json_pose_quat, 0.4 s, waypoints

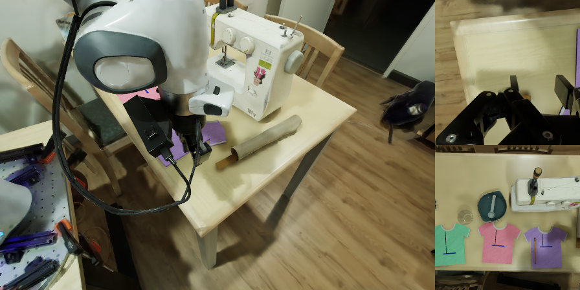R 455 -136 130, -1 0 -100, -6 100 0, 46. Camera 351 -428 552, 32 53 -78, 86 -50 1
{"arm": {"position": [0.455, -0.136, 0.130], "rotation": [0.005, 0.028, -1.000, 0.002], "gripper": 0.046}}

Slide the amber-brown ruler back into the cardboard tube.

{"arm": {"position": [0.454, -0.135, 0.133], "rotation": [0.002, 0.030, -1.000, -0.001]}}
